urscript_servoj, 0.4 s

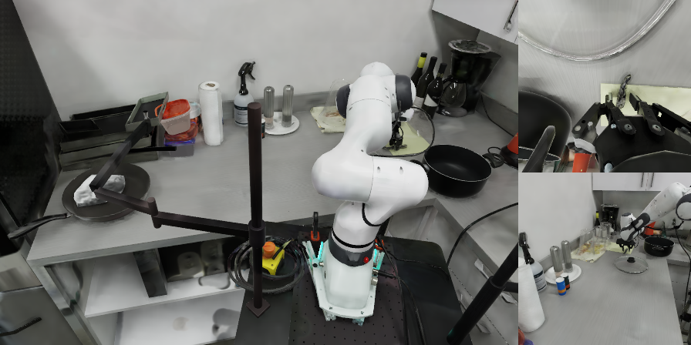R joints -1 67 -22 -68 3 142 60, 749 -262 21, 9 -32 -94, 94 34 -3, 44. Camera -639 157 906, 77 12 -62, 15 -99 0
servoj([-0.0164, 1.1645, -0.3878, -1.1870, 0.0531, 2.4701, 1.0388])
rq_move(128)

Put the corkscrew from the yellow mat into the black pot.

servoj([-0.0153, 1.1772, -0.3935, -1.1783, 0.0541, 2.4961, 1.0544])
rq_move(243)
